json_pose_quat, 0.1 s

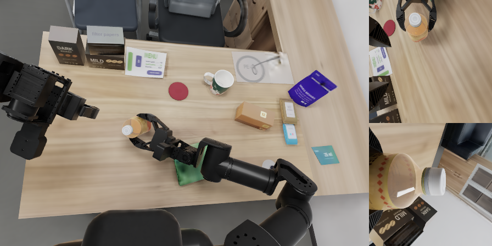R 422 -13 121, 55 79 -27, 77 -35 54, 76. L 412 122 315, 30 -19 -94, 47 88 -2, 54. Camera 151 -3 946, 31 -22 -92, -8 -97 21
{"right": {"position": [0.422, -0.013, 0.121], "rotation": [0.111, -0.569, -0.558, -0.594], "gripper": 0.076}, "left": {"position": [0.412, 0.122, 0.315], "rotation": [0.171, 0.238, 0.954, -0.054], "gripper": 0.054}}

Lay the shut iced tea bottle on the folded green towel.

{"right": {"position": [0.416, -0.024, 0.118], "rotation": [0.098, -0.557, -0.581, -0.586], "gripper": 0.034}, "left": {"gripper": 0.055}}
